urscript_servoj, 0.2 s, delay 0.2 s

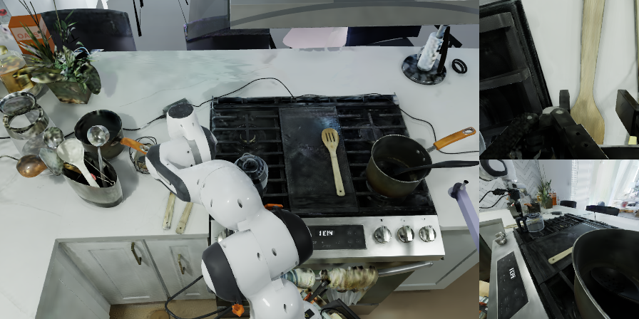R joints -6 5 -10 -116 1 120 36, 544 -159 91, -2 0 -100, 81 59 -1, 41. Camera -94 198 1206, 44 -39 -81, -66 -75 0
servoj([-0.1119, 0.0865, -0.1802, -2.0202, 0.0248, 2.0986, 0.6271])
rq_move(130)

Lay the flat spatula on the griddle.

servoj([-0.1033, 0.0901, -0.1730, -2.0831, 0.0294, 2.1776, 0.6568])
